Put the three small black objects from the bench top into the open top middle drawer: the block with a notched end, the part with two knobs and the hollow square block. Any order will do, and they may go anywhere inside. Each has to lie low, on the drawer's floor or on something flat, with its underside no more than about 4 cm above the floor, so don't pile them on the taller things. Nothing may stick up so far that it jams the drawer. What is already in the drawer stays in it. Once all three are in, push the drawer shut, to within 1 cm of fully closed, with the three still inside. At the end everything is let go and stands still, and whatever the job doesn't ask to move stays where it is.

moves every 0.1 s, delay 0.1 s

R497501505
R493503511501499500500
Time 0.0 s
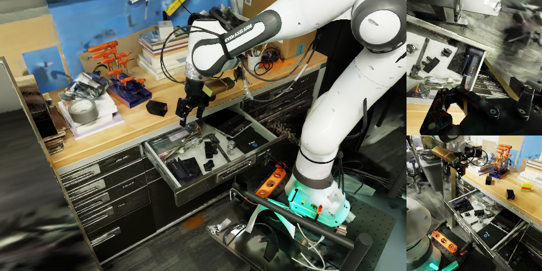C542 R487668450486597479443475422084e596557417

R484506527502497499500
R475509542503495498500
R464514561505492497500
R455518573506490496500
R450522580507488495500
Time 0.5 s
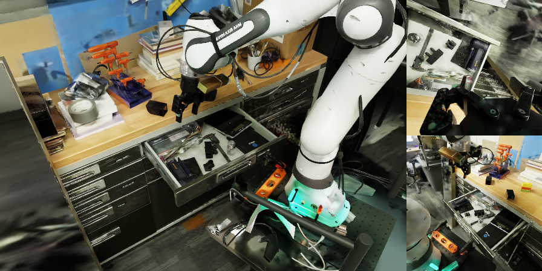C542 R481669460487598483446478419084e587557422

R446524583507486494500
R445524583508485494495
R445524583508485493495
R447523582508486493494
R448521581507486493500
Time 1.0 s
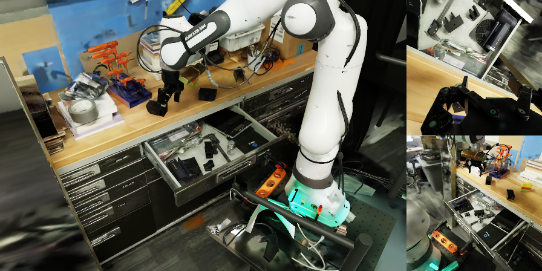C542 R464677488493599492458490410079e564563438

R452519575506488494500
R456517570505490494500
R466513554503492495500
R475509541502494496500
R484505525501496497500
